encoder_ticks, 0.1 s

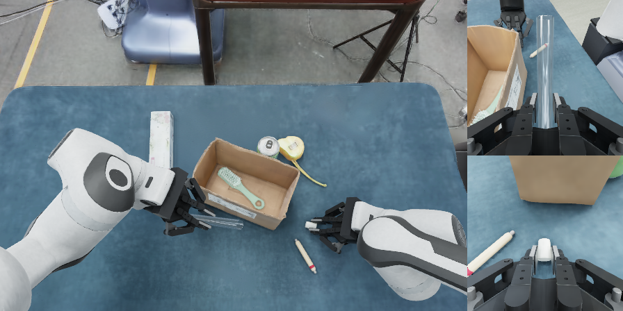R joints 93 -42 -118 -153 3 165 -149, 412 -247 25, 16 59 -79, 96 -28 -2, 18. L joints -30 -1 21 -143 -53 120 90, 393 45 176, -21 -68 -71, -96 29 0, 19. Camera 257 -17 873, 39 0 -92, 3 -100 1
3104,1575,708,304,2078,3925,348,18,1707,2032,2284,418,1441,3416,3070,19

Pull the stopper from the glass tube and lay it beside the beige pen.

3116,1574,695,313,2062,3943,355,0,1707,2032,2285,418,1441,3415,3070,0
